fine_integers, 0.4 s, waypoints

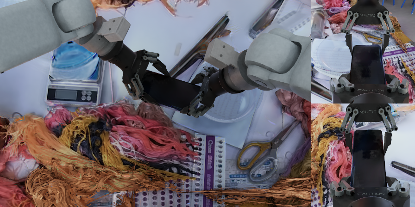R 492 3 143, 10 46 -88, 98 -21 0, 82. L 505 63 141, -14 -68 -72, -98 21 -1, 82. Camera 116 27 942, 40 6 -91, 14 -99 0
49240,260,14312,-21671,-17489,-5340,8235,50528,6348,14136,15581,-19307,6329,8232

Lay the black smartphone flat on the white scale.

49323,208,14279,-21666,-17467,-5342,10100,50566,6375,14015,15566,-19422,6254,4204
